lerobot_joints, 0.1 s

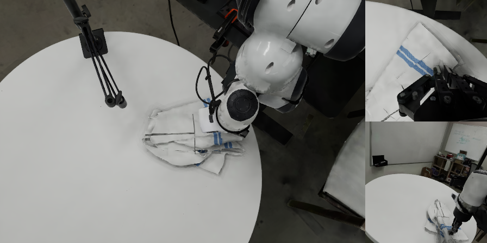R joints 14 43 -5 -147 -7 189 14, 365 57 33, -2 -3 -100, -7 100 -3, 9. Camera 618 99 1315, -14 -11 -98, -64 77 0
{"j1.pos": 13.6, "j2.pos": 43.4, "j3.pos": -5.0, "j4.pos": -147.3, "j5.pos": -6.7, "j6.pos": 188.7, "j7.pos": 14.0, "grip.pos": 11}

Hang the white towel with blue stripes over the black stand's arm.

{"j1.pos": 3.3, "j2.pos": 44.7, "j3.pos": 0.7, "j4.pos": -144.5, "j5.pos": -10.2, "j6.pos": 183.7, "j7.pos": 11.3, "grip.pos": 0}
